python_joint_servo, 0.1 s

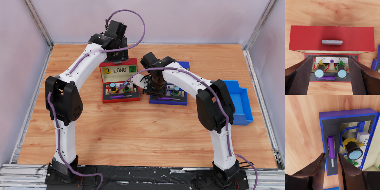R joints 37 120 100 -56 -3 -48, 361 -58 78, 16 17 -97, 98 -8 15, 21. L joints -24 119 113 -49 -18 -24, 486 142 176, 63 7 -77, 11 -99 0, 60. Camera -184 -10 942, 53 3 -85, 3 -100 -2
right.servo_j([0.646, 2.098, 1.740, -0.984, -0.047, -0.838])
right.gripper.move(0.021)
left.servo_j([-0.415, 2.073, 1.980, -0.861, -0.322, -0.415])
left.gripper.move(0.060)

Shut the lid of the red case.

right.servo_j([0.646, 2.104, 1.767, -0.987, -0.046, -0.838])
